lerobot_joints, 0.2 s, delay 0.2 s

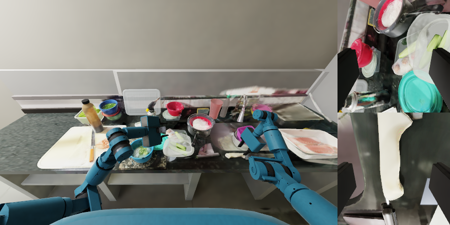R joints 153 -81 93 46 12 -111 -96, 563 -537 80, 0 17 -99, -100 -1 0, 62. L joints -114 -103 147 -120 4 87 37, 531 13 306, 62 -59 -52, -70 -12 -71, 58. Torso joints 414. Base. Camera 57 3 763, 81 -2 -58, -1 -100 1
{"right_j1.pos": 152.7, "right_j2.pos": -81.4, "right_j3.pos": 93.0, "right_j4.pos": 46.3, "right_j5.pos": 11.8, "right_j6.pos": -110.5, "right_j7.pos": -95.7, "right_grip.pos": 86, "left_j1.pos": -114.0, "left_j2.pos": -102.6, "left_j3.pos": 146.7, "left_j4.pos": -119.9, "left_j5.pos": 4.2, "left_j6.pos": 86.9, "left_j7.pos": 37.0, "left_grip.pos": 80, "t1.pos": 413.6, "forward.pos": 0.0, "left.pos": 0.0, "turn_left.pos": 0.0}

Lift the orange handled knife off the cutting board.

{"right_j1.pos": 152.9, "right_j2.pos": -81.6, "right_j3.pos": 91.0, "right_j4.pos": 47.8, "right_j5.pos": 12.3, "right_j6.pos": -111.0, "right_j7.pos": -93.3, "right_grip.pos": 85, "left_j1.pos": -114.0, "left_j2.pos": -102.6, "left_j3.pos": 146.7, "left_j4.pos": -119.9, "left_j5.pos": 4.2, "left_j6.pos": 86.9, "left_j7.pos": 37.0, "left_grip.pos": 81, "t1.pos": 413.6, "forward.pos": 0.0, "left.pos": 0.0, "turn_left.pos": -0.1}
